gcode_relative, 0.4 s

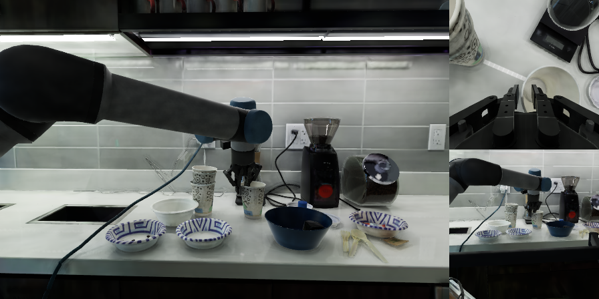R 820 266 102, 20 28 -94, 97 -17 16, 21. Camera 340 -415 319, 51 85 -10, 86 -51 0

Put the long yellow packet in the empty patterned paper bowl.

G91 G1 X0.2 Y-0.6 Z2.4 A0.1 B0.3 C-0.3 S22.4
